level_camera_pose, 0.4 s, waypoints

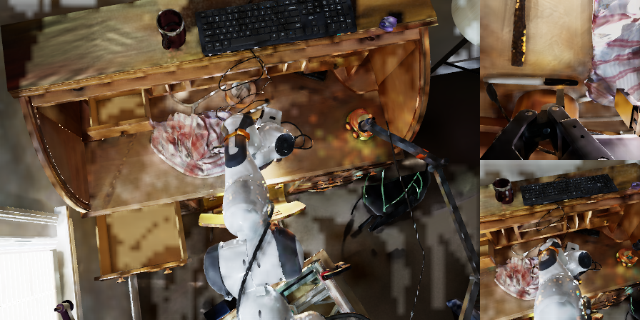R 28 1312 434, -30 84 46, -85 -1 -52, 55. Camera 1385, 0 98 22, 100 0 0
R507828359470584546415499448055

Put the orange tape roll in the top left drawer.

R495829383472583548414500449055
